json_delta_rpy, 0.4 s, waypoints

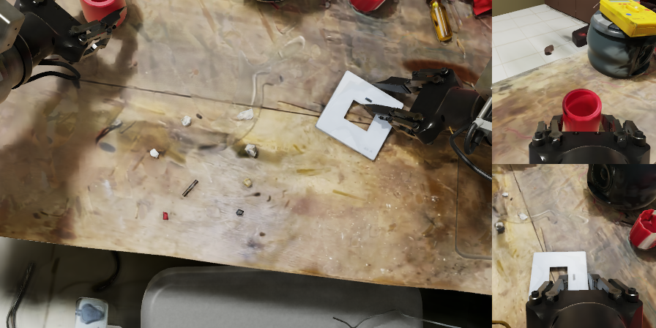R 461 -72 15, 28 49 -82, 86 -51 0, 29. L 575 275 48, 59 -49 -64, -64 -77 0, 54. Camera 289 203 847, 10 -12 -99, -2 -99 12

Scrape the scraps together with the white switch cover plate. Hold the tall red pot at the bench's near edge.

{"right": {"position": {"x": 8.3, "y": 23.4, "z": 25.3}, "rotation": {"roll": 0.0, "pitch": -0.4, "yaw": 0.7}, "grip": 0.00}, "left": {"position": {"x": -29.5, "y": -0.5, "z": 25.5}, "rotation": {"roll": 0.0, "pitch": -0.3, "yaw": 0.0}, "grip": 0.15}}
